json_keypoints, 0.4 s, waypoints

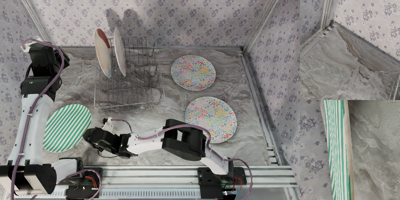R 158 276 80, 43 78 -45, -21 -40 -89, 3. L 363 366 345, 84 34 -43, 48 -83 27, 52. Camera -171 3 931, 51 0 -86, 0 -100 0
{"right": {"points": [106.3, 182.2, 133.4, 160.0, 280.8, 89.7, 155.2, 271.8, 69.4]}, "left": {"points": [262.3, 326.1, 396.9, 379.9, 336.3, 354.8, 345.5, 396.6, 334.9]}}

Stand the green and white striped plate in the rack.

{"right": {"points": [108.1, 196.3, 185.6, 165.1, 300.2, 164.3, 164.7, 294.6, 145.1]}, "left": {"points": [262.5, 326.1, 397.0, 380.0, 336.1, 354.6, 345.5, 396.5, 334.9]}}
